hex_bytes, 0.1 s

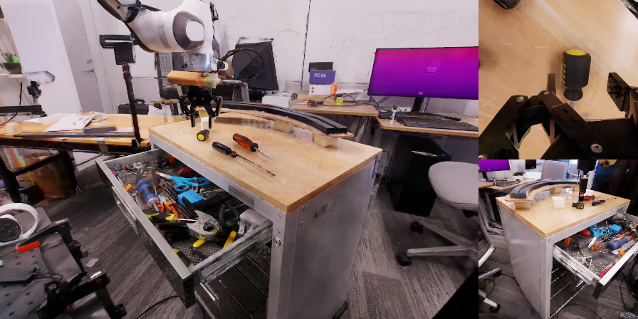R -125 212 766, -1 100 1, -98 -1 18, 53. Camera 263, 0 40 91, 100 0 0

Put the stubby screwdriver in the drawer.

80080080080080080061A
